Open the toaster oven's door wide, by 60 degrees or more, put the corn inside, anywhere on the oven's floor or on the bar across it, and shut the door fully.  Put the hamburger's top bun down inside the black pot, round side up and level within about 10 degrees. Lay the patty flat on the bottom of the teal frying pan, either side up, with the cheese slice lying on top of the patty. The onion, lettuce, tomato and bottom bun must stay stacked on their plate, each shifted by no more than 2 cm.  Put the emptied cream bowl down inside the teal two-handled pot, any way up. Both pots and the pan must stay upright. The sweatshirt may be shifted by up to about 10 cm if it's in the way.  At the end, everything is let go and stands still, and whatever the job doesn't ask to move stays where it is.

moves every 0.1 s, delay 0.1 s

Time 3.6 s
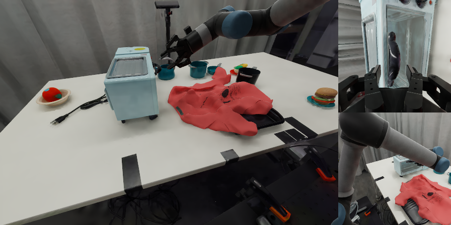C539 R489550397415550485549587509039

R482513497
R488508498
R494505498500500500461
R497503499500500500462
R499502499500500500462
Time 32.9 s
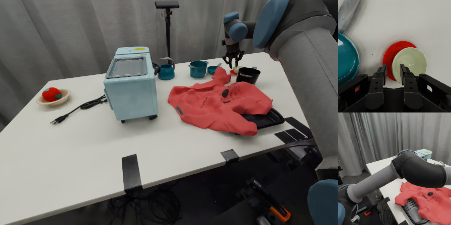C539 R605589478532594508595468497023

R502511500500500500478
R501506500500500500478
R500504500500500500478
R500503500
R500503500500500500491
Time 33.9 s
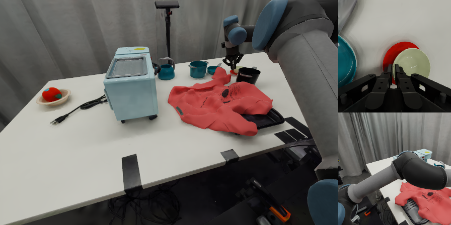C539 R605591478532594509595468497005

R500502499
R500502499
R500502499
R500502499
R500502499
R500502499
R499502499
R499502499
R499502499
R499502499
R499502499
R499502499
R499502499
R499502499
R499502499
R499490499
R499477499
R493459498500499502495
R488442498500499503495
R471430498501496507496
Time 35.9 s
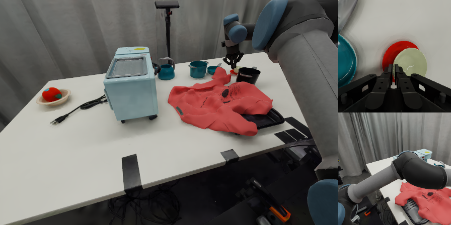C539 R605587478532594508595468497004

R455424498501494510496
R434428497501491515496
R418434495502489519496
R405445494502487522496
R396454493502486524496
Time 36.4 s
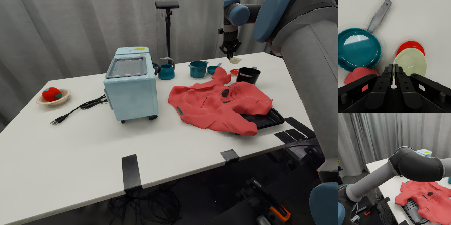C539 R588569477518598510598482505004

R390464492502485525496
R387471492502485526496
R390478492502485526496
R394482492502485525496
R410485493502488521496
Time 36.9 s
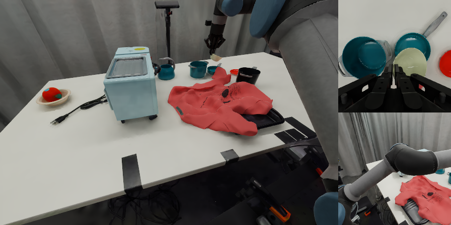C539 R557563475490599511598508519004

R424487494502490517496
R448490496501493512496
R466492498501495507496
R481494499501497504496
R489495499
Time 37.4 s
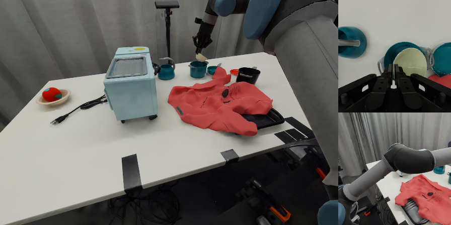C539 R539561473475596510594521527004

R493495499
R495496499
R496496499
R498496500
R499496500
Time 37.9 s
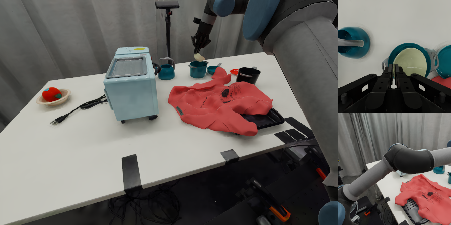C539 R538561473474596510593522528004

R500496500
R501496500
R501497500
R501498500
hold
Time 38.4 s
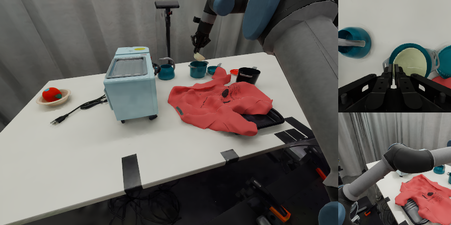C539 R537560473474596511593522529004

hold
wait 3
R504511500
R506520500501501501496
R506532500
R505541500
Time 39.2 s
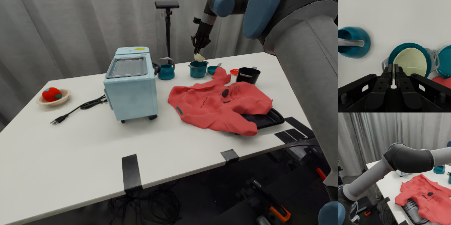C539 R538563473474596511593522528004

R504548500
R502551500
R502548500
R501547500
R501541500
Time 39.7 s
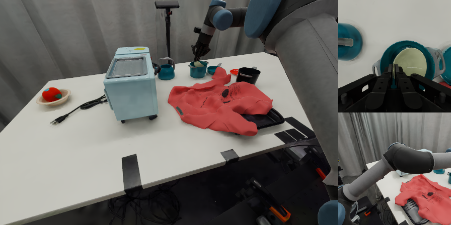C539 R539575473474596512593522528004

R501535499
R501526499
R501519499
R501514499500500500514
R501510500500500500511
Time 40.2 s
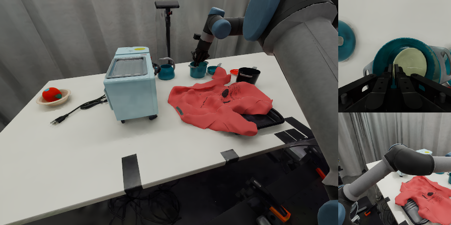C539 R539582473474596513593522528004

R500508500500500500511
R500505500500500500511
R500502500
hold
hold
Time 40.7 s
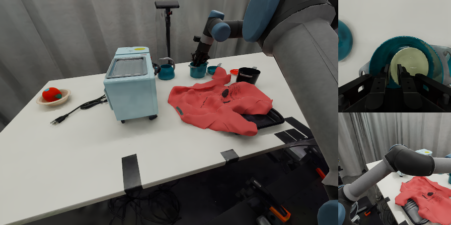C539 R539585473474596513593522528015

hold
hold
hold
hold
hold
hold
R500498500
R500498500
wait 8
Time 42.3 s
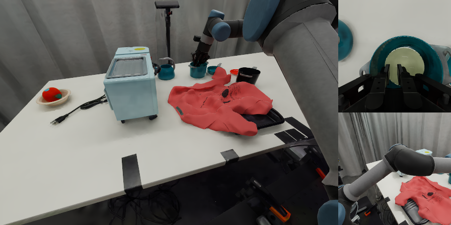C539 R539584473474596513593522528015

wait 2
R500487500
R500473500
R501455500
R502441499
R519440487502505497506
R536443475505509495506
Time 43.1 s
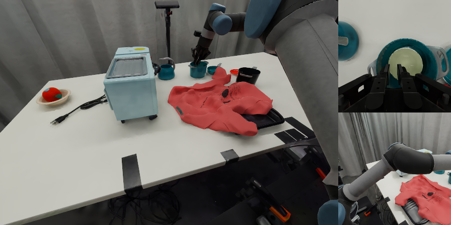C539 R540574472474596513593522528015

R557459459508515492515
R573474447510519490515
R584486438511522488517
R590494432512524487517
R593498429513525487517
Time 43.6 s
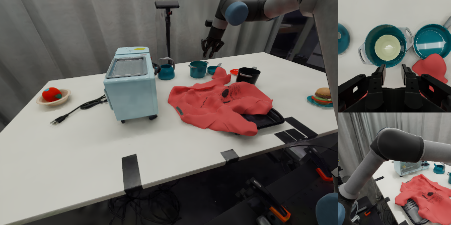C539 R559564459486596525599511513030

R595500428513525486516
R595501428513525486517
R596501428513525486516
R596501428513526486517
R596501428513526487516
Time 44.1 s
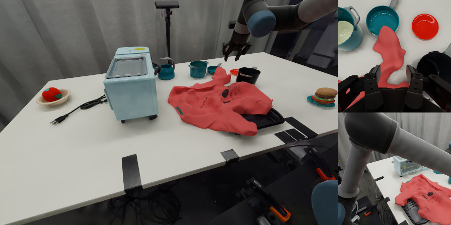C539 R588564438508592539599497488054

R595501428513526487517
R595500428513525487516
R595501428513525487516
R595502427513525486516
R594504426513524487513
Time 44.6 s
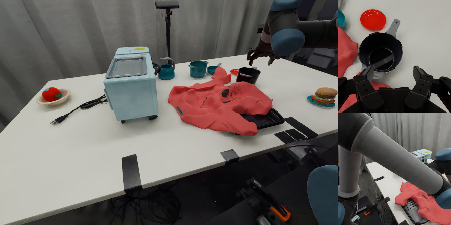C539 R616564417531583546591487461070

R593507425512523487513
R591511424511522488508
R590514423510521489507
R585518425509519490500
R580520427508517491500
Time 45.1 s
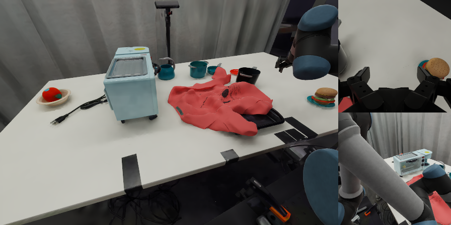C539 R644566395552572546578483439085

R567520437507513493500
R556519447505511494500
R538514463503507496500
R523511477502504498500
R512507488
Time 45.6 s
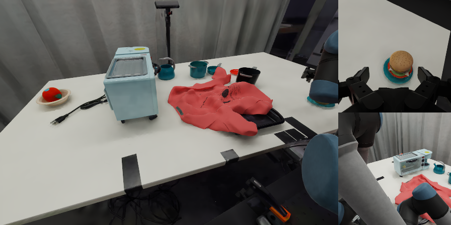C539 R662571379562565544569482429085

R506506494
R503505497
R501504499
R500503499
R500502500
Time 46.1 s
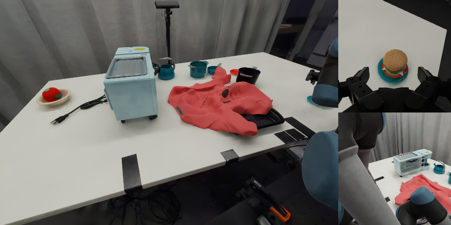C539 R664572378562565544568482429085

hold
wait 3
R508506505500501501500
R516512509
R526520515500501503500
R533525519500501504500
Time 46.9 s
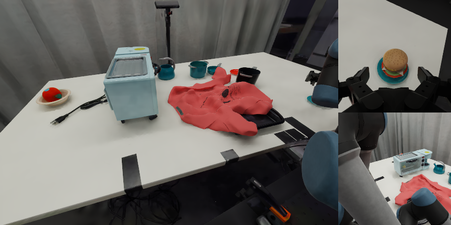C539 R666574379562566543568483429085

R534526519500500503494
R532525519500500503494
R526522516500500502492
R521519513
R514513509
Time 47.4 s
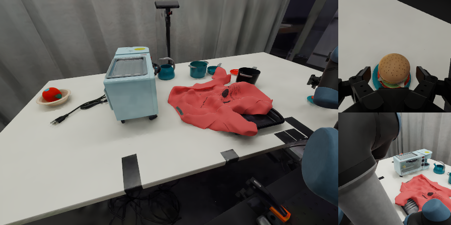C539 R675582384560568543568485429079

R509508506
R506504504501500500460
R503501502501500499460
R502500501500500499460
hold
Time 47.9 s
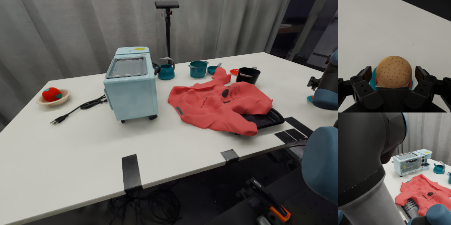C539 R677584386560568543568485428064

R500499500500500500460
R499499499500500500460
R499499499500500500460
R499499499500500500460
hold
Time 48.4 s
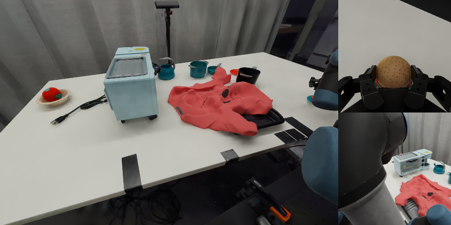C539 R677584386560567543568485428059

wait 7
R499488504
R497475507
R481463520498500503490
R465455532497500506490
R446454544495499509490
R431455553493499511490
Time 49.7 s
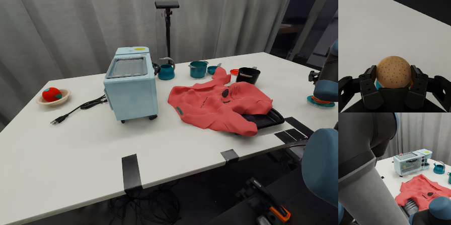C539 R672575391558570542569486429059

R419460559492499513490
R412465562490499515490
R408473564489498517490
R405479565489498519490
R404485565488498520490
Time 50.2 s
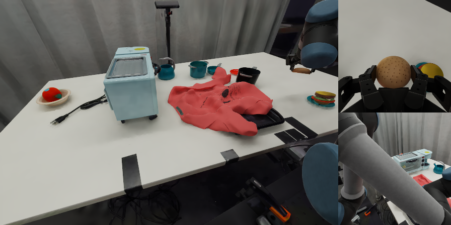C539 R647565409546582535572490431059

R403490565487498521490
R405495563487498521490
R408498561487498521490
R421500552489499518490
R434501544491499515490
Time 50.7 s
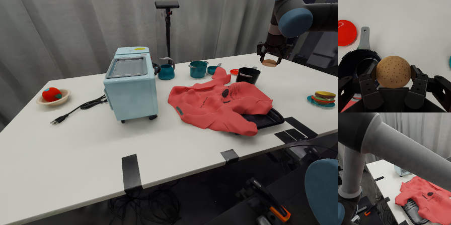C539 R619562428526593525574497433059

R454502530494499511490
R471502519496499507490
R484502510498500504490
R492503505
R495503503
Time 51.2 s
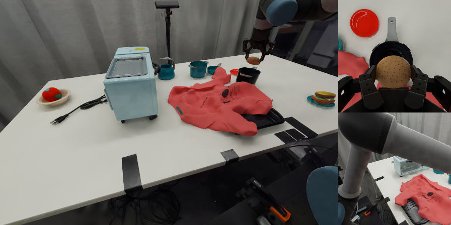C539 R609562435518596520575500434058

R497503502
R498503502
R499502501
hold
hold
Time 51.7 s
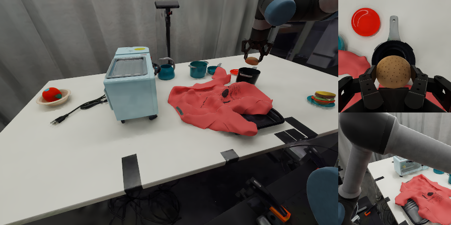C539 R608563435517597520575500434058

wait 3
R506505505
R511511511
R512521513
R513530514
R510537511
R508542507
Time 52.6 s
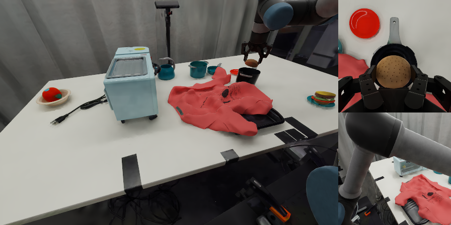C539 R610568438517597519575500434058

R505541504
R504538502
R503532500
R502527500
R502519500
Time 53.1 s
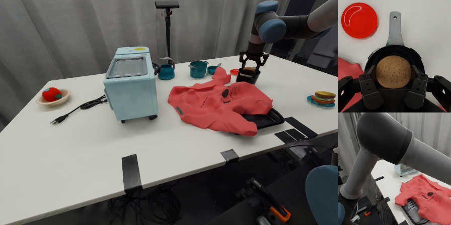C539 R611579440517597520575500434058

R502512499
R502507499499500500514
R502504499499500500506
R502503499499500500506
R502502499500500500506
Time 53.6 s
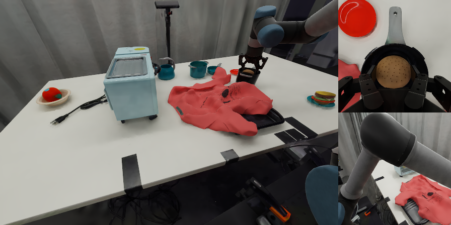C539 R611582439517597519575500434061

R502501500
hold
hold
hold
hold
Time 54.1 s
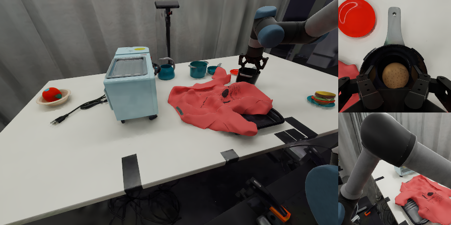C539 R612582440517597519575500434064

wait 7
R499487500
R499475500
R501458499
R502443498
R518442484499505498505
R533445471498509496505
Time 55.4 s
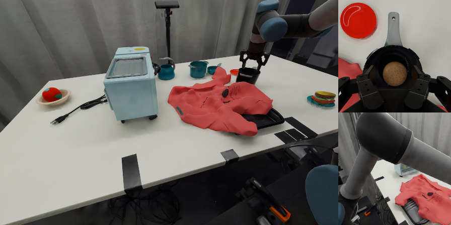C539 R612573439517597519575500434064

R551460455496514494511
R565474442495518492511
R574487433495519491512
R579495428495520491511
R581501425495519491509
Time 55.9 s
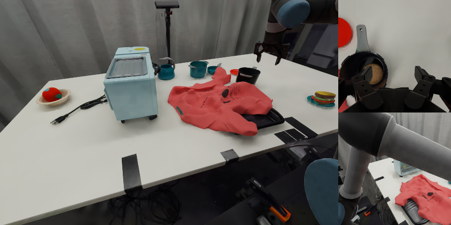C539 R629565424526596511563492423075

R581505425495517492509
R581509425496515493505
R580512425497513494505
R577515428498510495500
R573516431498508496500
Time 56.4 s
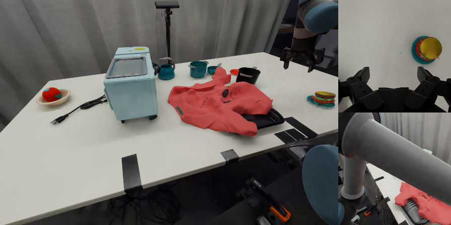C539 R653568402534594502549484414085

R562514442499506497500
R551512451499504498500
R535507467500503498500
R522503479
R513500489
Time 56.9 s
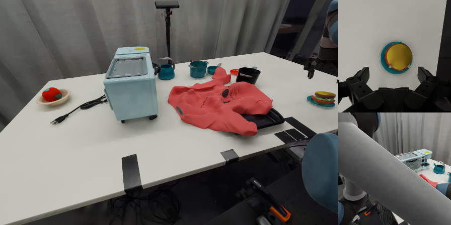C539 R669573387536593499544482412085

R507498494
R504497497
R502497499
R501498500
hold
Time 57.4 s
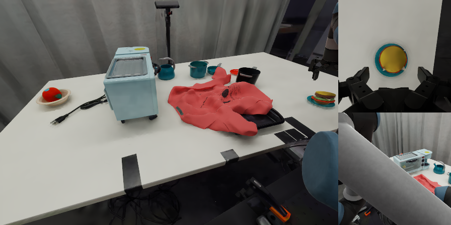C539 R671573385537593499543482412085

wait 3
R503510501
R507520501
R512532502
R515541501
R515543501
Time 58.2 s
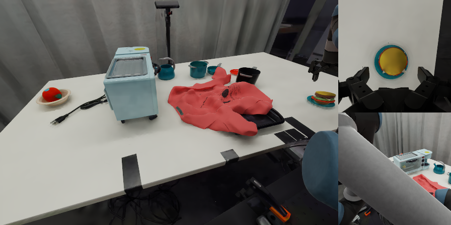C539 R673577386537593499543482412085

R514541500
R512535499499500501495
R510530499499500501495
R507522499499500501495
R504516499
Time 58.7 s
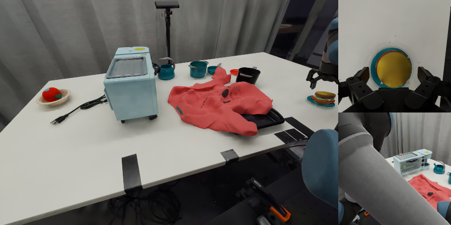C539 R677587386537593499543481412080

R502510499500500501460
R501507500500500501460
R500505500500500501460
R500505499
R500504499500500500460
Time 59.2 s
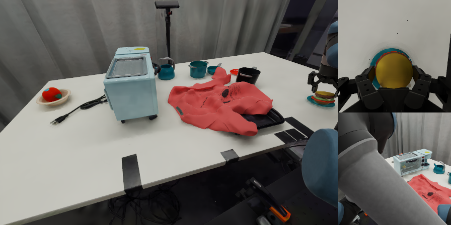C539 R677588386537593499543482412061

R500504499499500500460
R499503499499500500460
R499503499499500501460
R499503499
R499503499
R498503499
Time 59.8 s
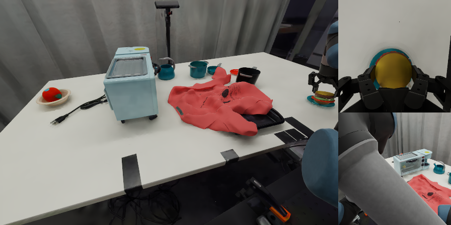C539 R678589386537593499543482412061

R498503499
R498503499
R498503499
R499503499
R499503499
R498503499
R498503499
R498503499
R499503499
R499503499
R498503499
R498503499
R498503499
R498503499
R497490502500499500490
R496478506
R480465518500491501490
R465455531501485501490
R446452545502476501490
R431453555503469501490
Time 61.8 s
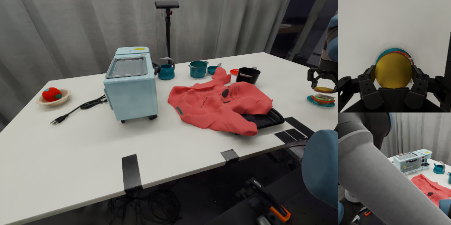C539 R673581391536593502550482415061

R421459563504463501490
R416464569505459502490
R414473574505455503490
R413479578505453503490
R414486581505450504490
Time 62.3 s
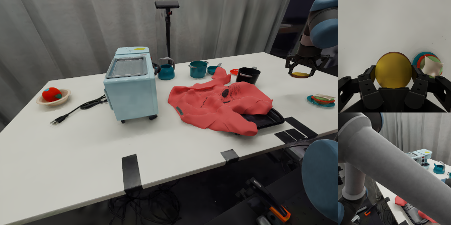C539 R649571410530594519580487442061

R414493583505449504490
R415498584504448505490
R415500585504447505490
R416502585504447505490
R416503584504447505490
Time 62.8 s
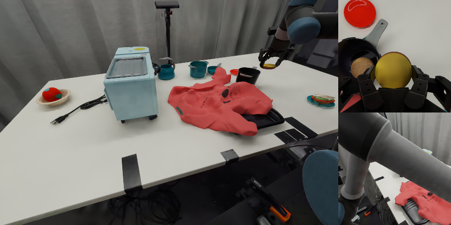C539 R624570435510593534599493491061

R416504584503447505490
R416504583503447505490
R419504580502449505490
R422504576502451506490
R433504564501458505490
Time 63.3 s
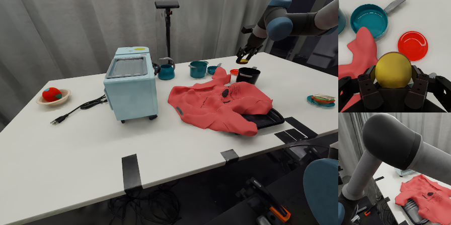C539 R600571460485592536590497544061

R442503553501465504490
R459502536500476503490
R473501522500485502490
R484501512500491501490
R491501505500495501490
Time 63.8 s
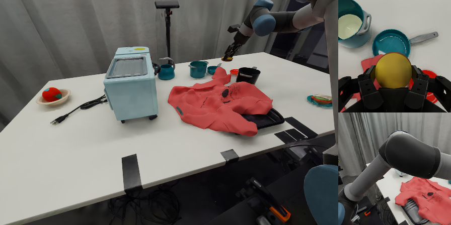C539 R587572473472591530574500567061

R494501502
R496501501
R497500500
hold
hold
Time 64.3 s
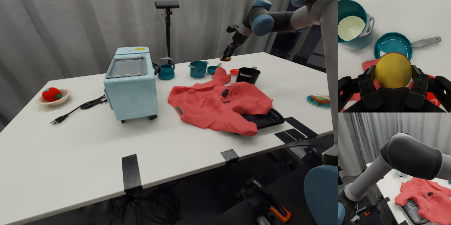C539 R586572474471591529572500569061

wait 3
R494507507
R487514515
R477525525
R470533532
R470541533
